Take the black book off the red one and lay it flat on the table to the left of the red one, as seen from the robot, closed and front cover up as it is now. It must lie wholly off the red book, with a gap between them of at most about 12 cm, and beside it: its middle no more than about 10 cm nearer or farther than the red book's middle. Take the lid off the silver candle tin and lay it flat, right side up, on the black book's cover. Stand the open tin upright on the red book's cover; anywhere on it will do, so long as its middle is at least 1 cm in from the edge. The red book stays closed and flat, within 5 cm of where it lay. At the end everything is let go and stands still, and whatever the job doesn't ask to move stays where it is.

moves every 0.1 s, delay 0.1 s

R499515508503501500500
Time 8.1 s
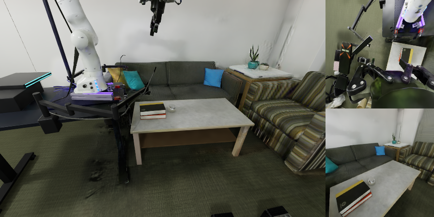C530 R488511467480594473472521594089e383434489

R499530517506501499500
R499553530511502498500
R499569539514503497500
R497579544515504497500
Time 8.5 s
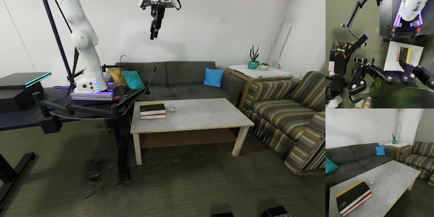C530 R488520472480596479472515595089e384434489

R496582545516505497500
R496582545516505497500
R497581545516505497500
R497580544516505497500
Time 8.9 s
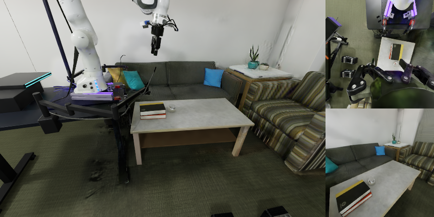C530 R487544486481598495475500597089e388435490

R498579544517504497500
R498579543517504497500
R499580541517503496500
R500581540516503496500
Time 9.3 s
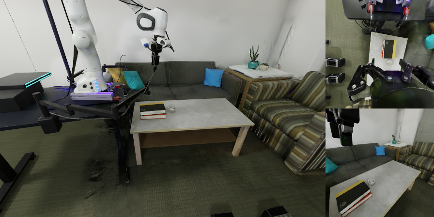C530 R485568500482598513480484597089e398436492

R500581539515503496500
R501582540515503497500
R502583540514503497500
R503584540514502497500
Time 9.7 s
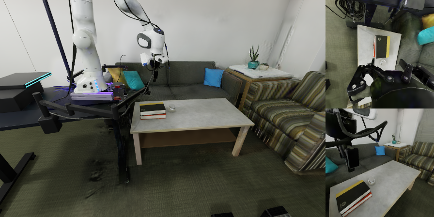C530 R483591514485594531483467593089e415442497

R506584540514502497500
R508585539515502496500
R510586539515503496500
R511563526511502497500
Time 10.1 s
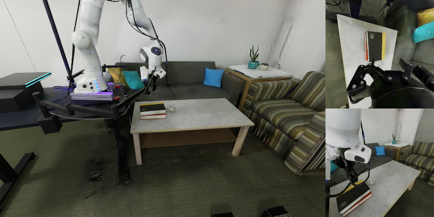C530 R481614527488588545485453587089e433454501

R512540513506502497500
R514518504502501497500
R515504501501501496500
R512498500500501496500
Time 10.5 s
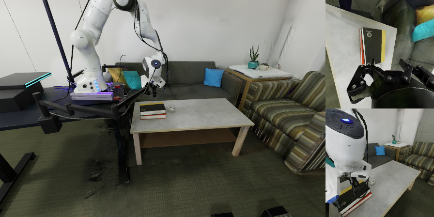C530 R481627532488585551486447584089e445466500

R509497499500501497500
R505498498
R502499498
hold
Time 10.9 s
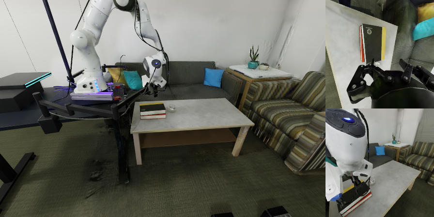C530 R484627532490585552485447584089e445466500

hold
hold
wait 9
R496517498
R493535496
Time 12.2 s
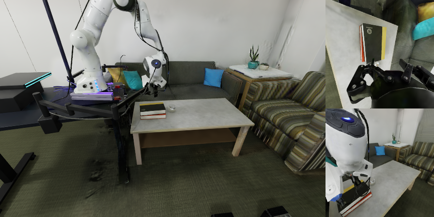C530 R484627532491585552485448584089e446467499

R488563494
R486586493
R490593494
R495592495
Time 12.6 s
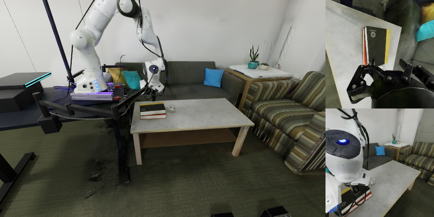C530 R479640530490586551485448584089e451475499

R502578498
R508565501
R510549507
R510538511
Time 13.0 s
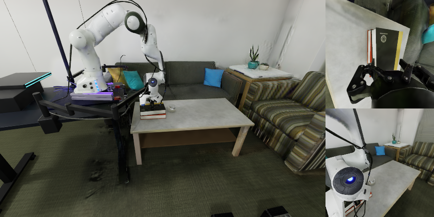C530 R476660529489585551486448584089e459493497

R508526516
R505519518
R503513520502501499500
R501510522503501499500
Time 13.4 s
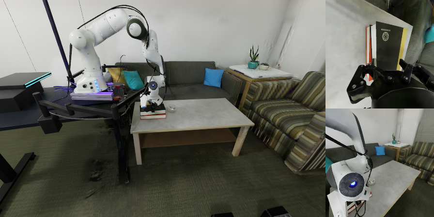C530 R477665533490585552486447584089e461500498

R499507527511502500500
R497503535520504502500
R495500545528505503500
R495498549532507503500
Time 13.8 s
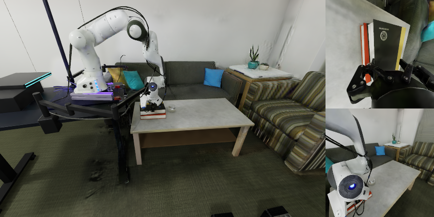C530 R476666538491581558488441580089e461502496

R495498545530505503500
R495500542527503503500
R496501537522501502500
R495501533518499501500
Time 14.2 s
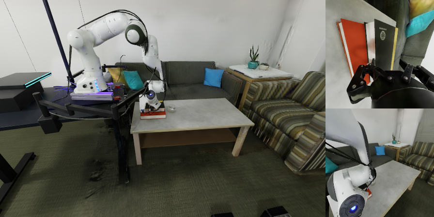C530 R475663545494565576495424565089e462506488

R500500500500500500500
R500500500500500500500
R500500495
R500499498
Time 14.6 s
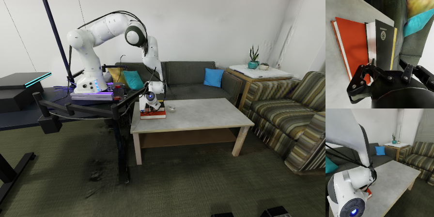C530 R475663547494563578495422562089e462507487

R500499498
R499498503502500500500
R499498508505499501500
R499497512507499501500
R499498515509499501500
R498497517510498501500
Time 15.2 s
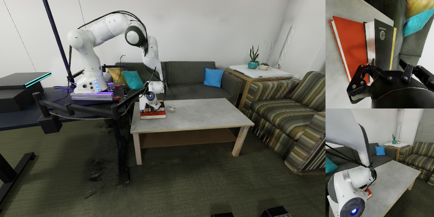C530 R475662547494562578495421562089e462507487

R498497519511498501500
R498499511510498501500
R498502502508498501500
R498508496506498501500
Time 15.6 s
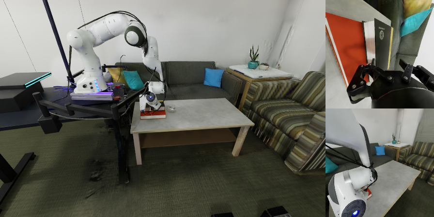C530 R476661549494558581495419558089e462508486

R499513491505498502500
R498518492504498502500
R498520495504499502500
R497517498504499502500
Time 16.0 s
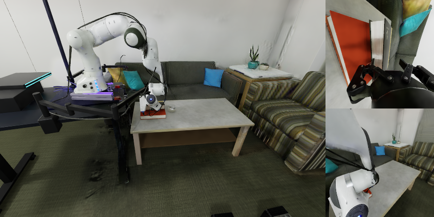C530 R476663547494556582494417556089e462510484

R496512500504498502500
R497508499503498502500
R497506499503498502500
R497505498503498502500
